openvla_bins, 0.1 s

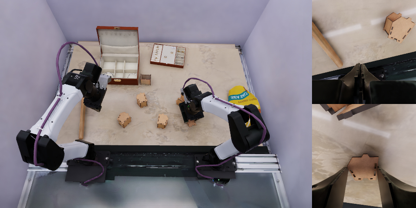R 180 82 1029, -9 25 96, 96 -25 15, 50. L -263 19 889, 5 25 97, 96 26 -12, 3. Camera 960, 2 -47 -88

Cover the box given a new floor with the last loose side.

129 129 127 128 129 127 23 128 128 128 128 128 128 8
